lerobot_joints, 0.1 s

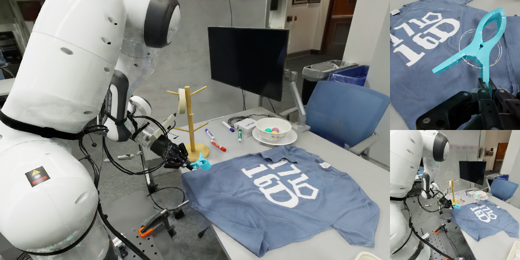R joints 16 37 40 -130 -75 96 -7, 376 225 118, 49 -68 -54, -85 -52 -11, 6. Camera 87 -339 619, 44 76 -48, 84 -53 -7
{"j1.pos": 15.8, "j2.pos": 36.7, "j3.pos": 40.3, "j4.pos": -130.2, "j5.pos": -75.0, "j6.pos": 96.4, "j7.pos": -6.7, "grip.pos": 6}

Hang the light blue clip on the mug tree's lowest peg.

{"j1.pos": 22.4, "j2.pos": 39.6, "j3.pos": 39.9, "j4.pos": -129.6, "j5.pos": -80.4, "j6.pos": 91.4, "j7.pos": -12.1, "grip.pos": 0}
